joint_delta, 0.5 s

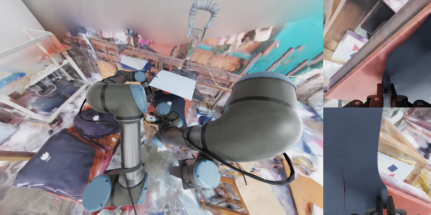R joints -44 -104 -138 -7 77 220, 462 -39 23, 38 12 -92, -8 99 9, 9. L joints -95 -137 -68 -103 69 -10, 574 -24 29, -57 -32 -75, 28 -94 18, 10. Camera 53 5 747, 55 -12 -83, -12 -99 7

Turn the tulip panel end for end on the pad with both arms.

R513537452498490421491 L511558392566475466490
